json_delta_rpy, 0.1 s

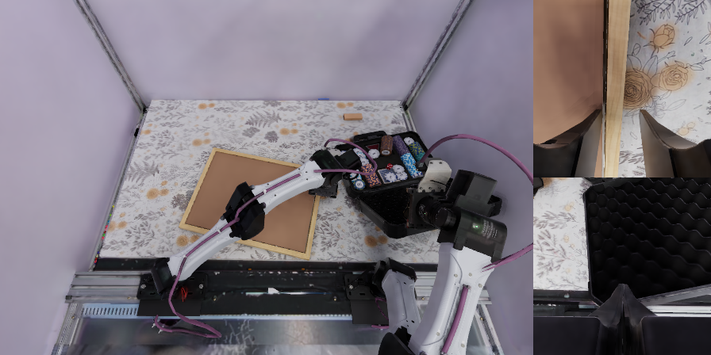R 150 -336 214, 63 1 -77, 1 -100 0, 0. L 302 -160 27, 39 -8 -92, -18 -98 1, 36. Camera -121 11 854, 51 2 -86, 0 -100 -2

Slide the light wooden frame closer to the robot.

{"left": {"rotation": {"roll": -0.1, "pitch": 0.0, "yaw": -0.1}}}
